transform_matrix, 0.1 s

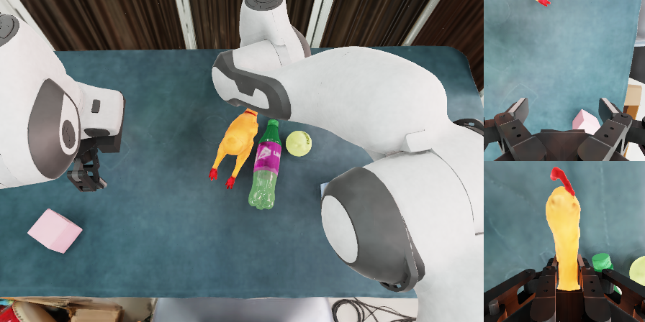R 647 15 84, 0 0 -100, -38 -93 0, 19. L 375 292 273, 0 0 -100, -100 -10 0, 85. Camera 133 11 875, 39 4 -92, 7 -100 -1
right matrix: 0.925 -0.380 0.000 0.647 -0.380 -0.925 0.002 0.015 -0.001 -0.002 -1.000 0.084; gripper: 0.019
left matrix: 0.096 -0.995 0.000 0.375 -0.995 -0.096 -0.001 0.292 0.001 0.000 -1.000 0.273; gripper: 0.085

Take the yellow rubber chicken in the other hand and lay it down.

right matrix: 0.906 -0.424 -0.001 0.640 -0.424 -0.906 0.004 0.019 -0.002 -0.004 -1.000 0.088; gripper: 0.000
left matrix: 0.097 -0.995 0.002 0.381 -0.995 -0.097 -0.030 0.289 0.030 0.001 -1.000 0.270
